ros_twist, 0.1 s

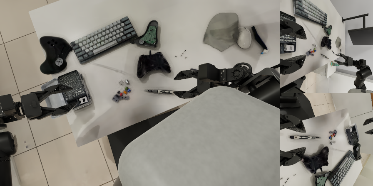R 262 -138 99, 26 61 -75, 92 -38 1, 47. L 339 252 140, 5 -91 -41, -100 -5 -1, 50. Camera 165 45 833, 15 -5 -99, -31 -95 0

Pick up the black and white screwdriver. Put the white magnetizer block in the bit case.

right_twist: {linear: {x: 0.004, y: 0.001, z: 0.002}, angular: {x: 0.00, y: 0.00, z: 0.00}}
right_gripper: {position: 0.048}
left_twist: {linear: {x: 0.000, y: 0.000, z: 0.000}, angular: {x: 0.00, y: 0.00, z: 0.00}}
left_gripper: {position: 0.051}
